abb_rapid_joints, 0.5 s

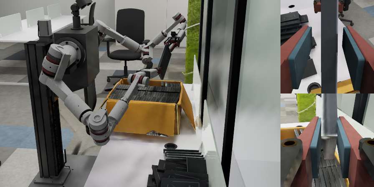R joints 156 -51 -145 -115 83 31 -6, 435 6 431, 34 93 -11, 94 -34 7, 13. L joints -144 -68 112 -90 -112 97 52, 487 161 510, -30 -89 -35, -94 34 -8, 29. Camera 519 -1712 919, -10 93 -34, 99 10 0
T_ROB_R: MoveAbsJ [155.9,-51.2,-145.1,-115.2,82.7,31.2,-6.4], vmax, fine, tool0;
T_ROB_R: g_MoveTo 12.9;
T_ROB_L: MoveAbsJ [-144.0,-67.7,111.9,-90.5,-111.6,96.9,52.3], vmax, fine, tool0;
T_ROB_L: g_MoveTo 29.2;

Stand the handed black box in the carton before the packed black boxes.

T_ROB_R: MoveAbsJ [152.1,-54.3,-140.1,-114.0,81.6,34.9,-8.6], vmax, fine, tool0;
T_ROB_R: g_MoveTo 6.8;
T_ROB_L: MoveAbsJ [-143.8,-67.5,111.7,-90.3,-111.7,97.1,52.6], vmax, fine, tool0;
T_ROB_L: g_MoveTo 21.0;
